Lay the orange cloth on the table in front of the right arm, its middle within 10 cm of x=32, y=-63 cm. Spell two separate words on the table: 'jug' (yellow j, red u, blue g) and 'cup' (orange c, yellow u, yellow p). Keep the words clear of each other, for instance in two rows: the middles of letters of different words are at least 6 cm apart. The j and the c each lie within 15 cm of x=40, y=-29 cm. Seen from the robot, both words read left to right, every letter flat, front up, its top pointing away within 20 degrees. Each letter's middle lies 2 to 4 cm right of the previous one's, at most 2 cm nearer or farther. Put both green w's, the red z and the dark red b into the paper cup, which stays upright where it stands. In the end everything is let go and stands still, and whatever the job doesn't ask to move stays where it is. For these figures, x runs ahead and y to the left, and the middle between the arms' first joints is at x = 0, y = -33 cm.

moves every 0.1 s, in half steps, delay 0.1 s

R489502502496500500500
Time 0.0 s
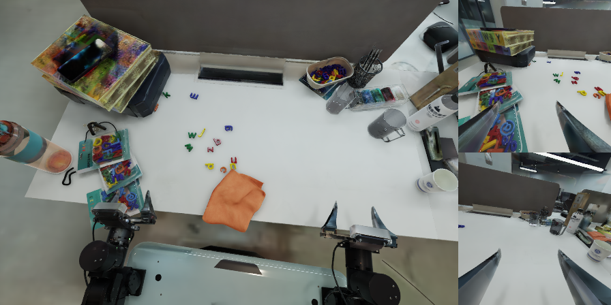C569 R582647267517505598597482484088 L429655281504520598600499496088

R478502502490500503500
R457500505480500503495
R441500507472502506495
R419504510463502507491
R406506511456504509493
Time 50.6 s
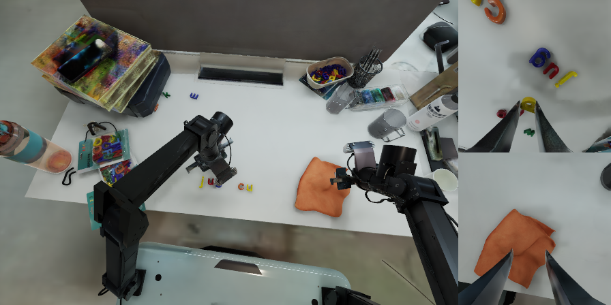C569 R587660293496591541599500511050 L484675306501600501419501441023

L580500458498414499490
L579504457496408499490
L580504458496404499490
L580504458496402499490
L581504456496402500490
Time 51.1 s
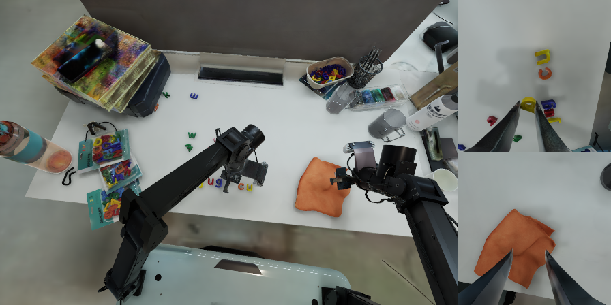C569 R587660293496591541599500511050 L504674296501600501471501404023

L581506456497404501490
L573524460497410501490
L567538464497416501490
L539546483499446502490
L513544494500474500490
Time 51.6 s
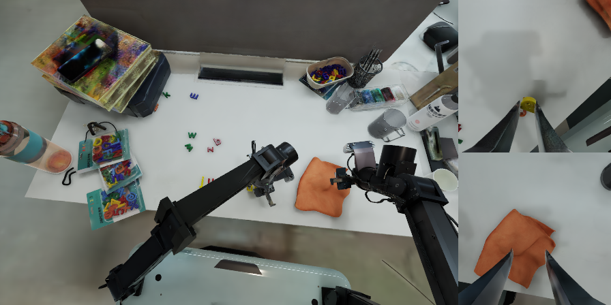C569 R587660293496591541599500511050 L523678286500600500535500406023

L502526505503490499514
L503508508503496499509
L504498506503498497506
L503500503
L503500503
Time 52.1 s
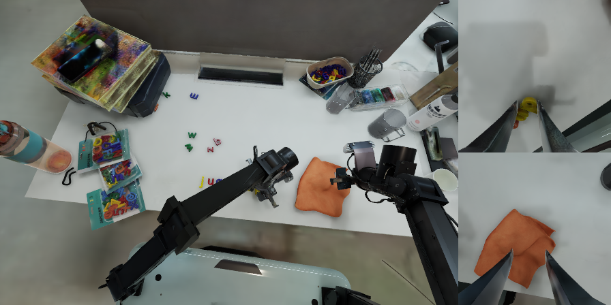C569 R587660293496591541599500511050 L523683285500600499542500409032

L502496505
L502496505
L501498503
hold
hold
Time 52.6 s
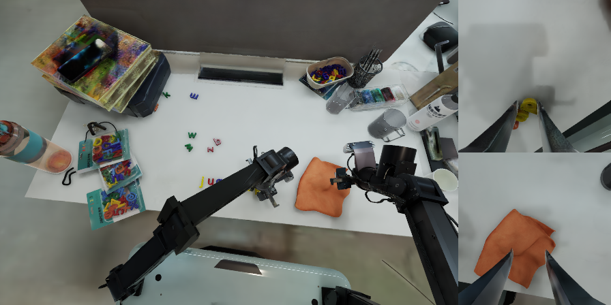C569 R587660293496591541599500511050 L524683286501600500542500409032

hold
hold
L499480502
L500460500
L474440496504496500500
L447432493509494499500
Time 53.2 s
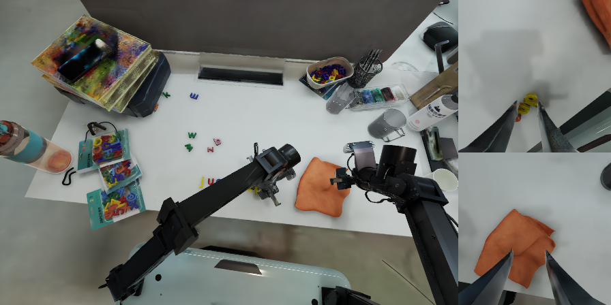C569 R587660293496591541599500511050 L524678286502600501543500410032

R476502506502502501500 L426444497516490493500
R452504514 L418466503520486488500
R414504523504504501500 L402482503525482486500
R393506527504508501500 L393482504529480481500
R379510531504508501500 L386476506532480478500
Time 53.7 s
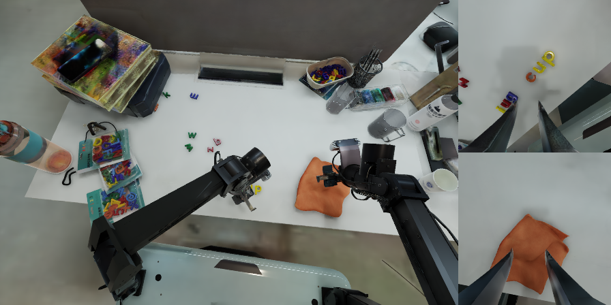C569 R575661296495591542599500512050 L502667283506599514552509415032

R379508535506510500500 L382476506533480476500
R378504539508512501494 L378476506532480478500
R379504537508512501494 L378476505530482477500
R379504535506512500494 L376476504530484477500
R379504537506512500500 L375474501529486475500
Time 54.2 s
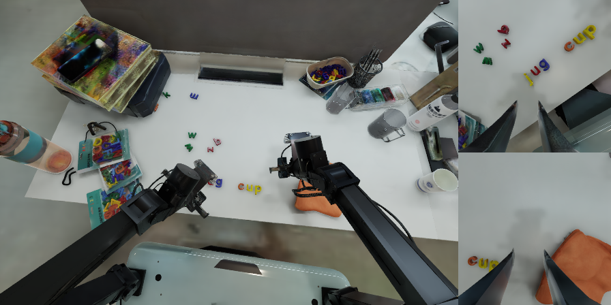C569 R543663303496589545600500509044 L470661282518590540569517430032

R379504535506512500500 L378474500529488475500
R381506531506510500500 L379474498527490474500
R382510529504510500500 L390476496524494477500
R383514530504510500500 L401478496523498479500
R385522531505510498494 L425484495520502482500
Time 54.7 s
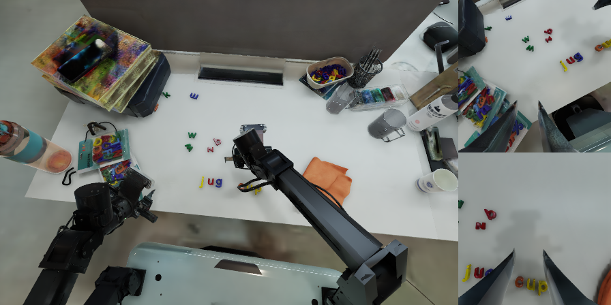C569 R511665312496587549600502505042 L438655282527574562583514447032

R385526531505510498494 L444488496515504484500
R393532527505510498495 L477492498508508490500
R401538524505508498500 L500496500504508495500
R436532516503506497500 L507498503503506499500
R466522510501506496500 L505498504
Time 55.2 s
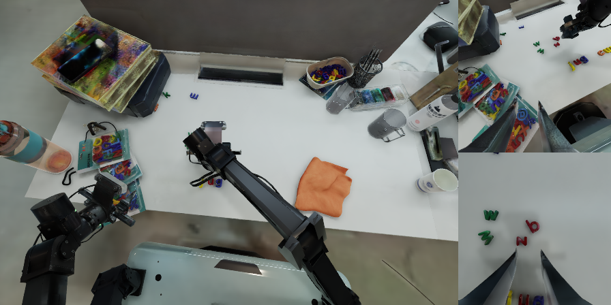C569 R481673319497585552600502501035 L428653281532566568585512449032

R491506507501506496500 L505498504
R505500504503504497500 L503500503
R507498503 L503498503
R507494505 L503498503
R504488506
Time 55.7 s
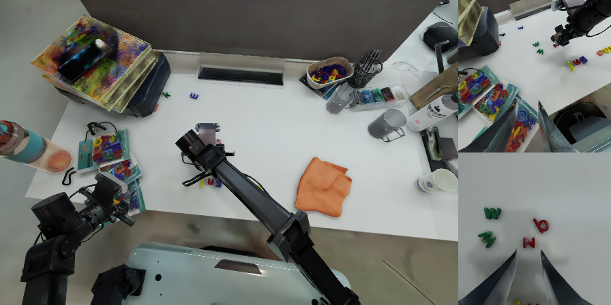C569 R480675319499586552600501500035 L428653281532566568585512448032

R504490506
R503492503
R501494503
hold
hold
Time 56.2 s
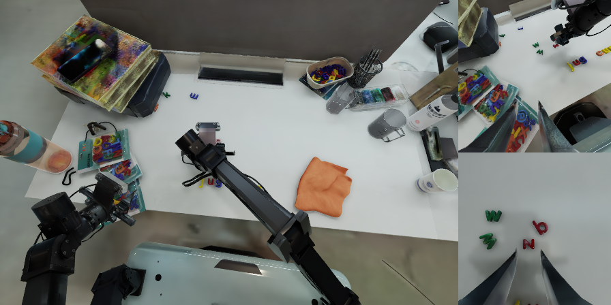C569 R480674320500585553600501499035 L428653282533566568584512448032

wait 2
R498520506
R494540510498498499500
R495550513
R496552509
R496530505
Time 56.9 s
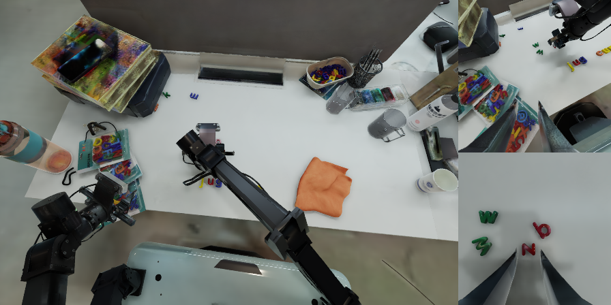C569 R480680322500584554600501498035 L428653282533566568584512448032

R496518500
R497512497
R497512497
R497512497
R496510499
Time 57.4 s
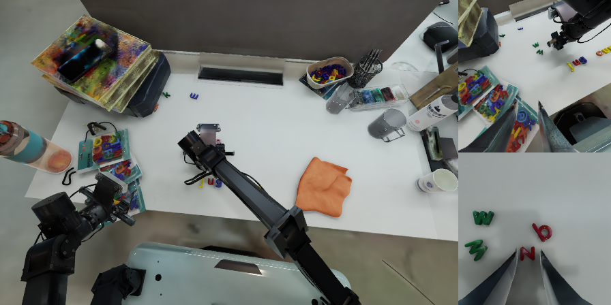C569 R480681322500584554600501499035 L428653282533566568584512448032

R497510497
R497508497
R498502499
R498504499
R498508499
R500506500
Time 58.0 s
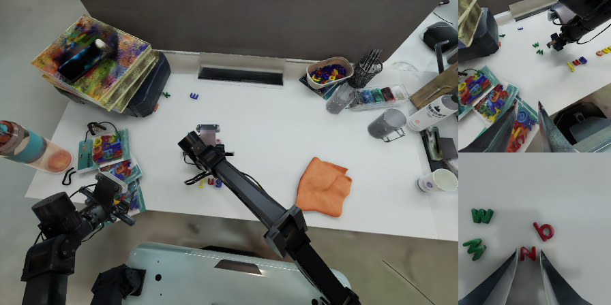C569 R479682322499585553600501499035 L428653282533566568584512448032

R501506498
R501506496
R501506496
R501506496
R501506496
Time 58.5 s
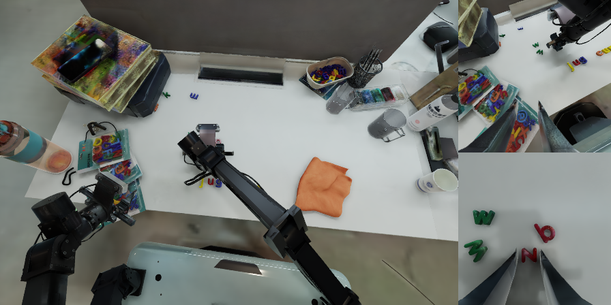C569 R479682323499584554600501500035 L428653282533566568584512448032

R502506494
R501506496
R501506496
R501506496
R501506496
R501504496
R501504496
R503504497
R503504499
R501504498498500499465
R501502498498500499465
R498502499500500500480
R498502499500500500481
R498486493500500500481
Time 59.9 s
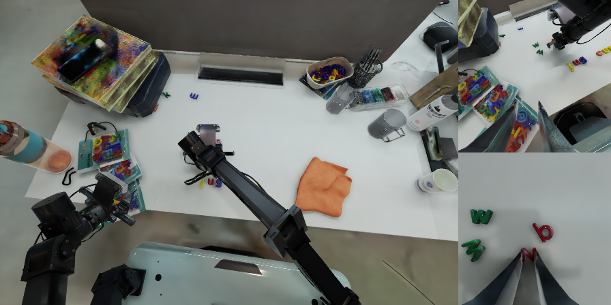C569 R480682322500585553600500499020 L428653282533566568584512448032

R498472489
R498460482
R498446484
R496448499506500502490
R496456511509502504490
R496466516511502504490
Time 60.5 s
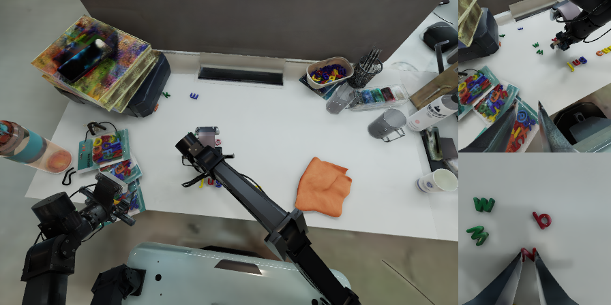C569 R480679317501587549600498501020 L428653282533566568584512448032

R497470514509502504490
R496468516511502504490
R495466518510502506490
R497474514509502504490
R500484511506502502490
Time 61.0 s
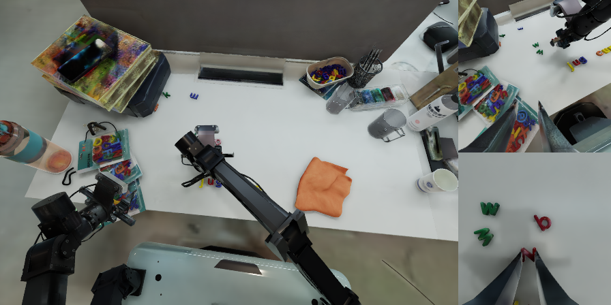C569 R479677318500586551600500501020 L428653282533566568584512448032

R500490506
R500492504
R501496503
hold
hold
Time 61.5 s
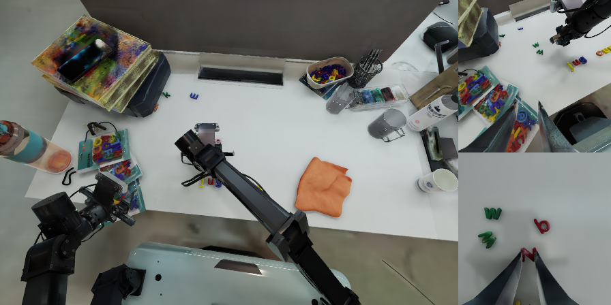C569 R480675319500585552600500500020 L428653282533566568584512448032

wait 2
R524496499499498497490
R550490498498496495490
R591480498495490492490
R620476499493486491490
R631474499490484492490
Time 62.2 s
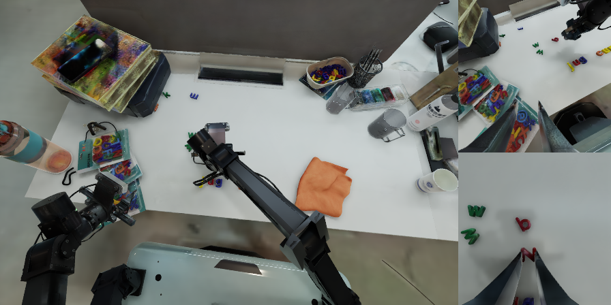C569 R496672318503587550600495503020 L428653282533566568584512448032

R630474496490482492490
R629476494489480489490
R626478491489478489490
R628480491487478491490
R630480492487478491490
